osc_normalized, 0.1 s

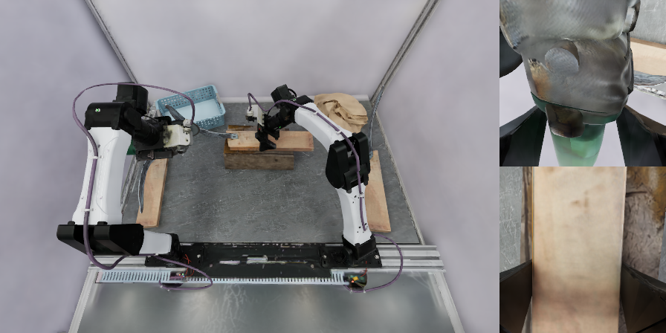R 427 -5 117, 2 70 -71, 100 -4 0, 80. L 288 335 286, 37 -3 -93, -93 -9 -37, 67. Camera -113 13 855, 49 3 -87, 1 -100 -3

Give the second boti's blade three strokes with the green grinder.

[0.000, 0.000, 0.000, 0.000, 0.000, 0.000, 0.07, -0.019, -0.067, -0.041, -0.005, 0.003, -0.012, 0.40]
